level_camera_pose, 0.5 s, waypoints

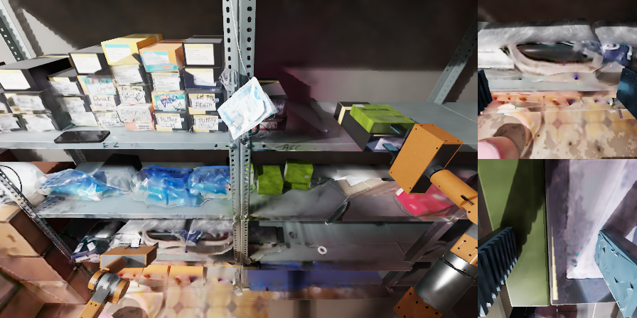R 457 305 533, 1 1 100, 0 100 -1, 53. L -386 803 479, 1 67 75, 100 -2 1, 88. Base. Camera 367, 0 59 81, 100 -1 0
R614576383501501600500600499053 L403701370501567575600498501088 B500500500

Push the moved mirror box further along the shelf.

R614576398501500600500600500053 L403701370501566575600498501088 B500500499
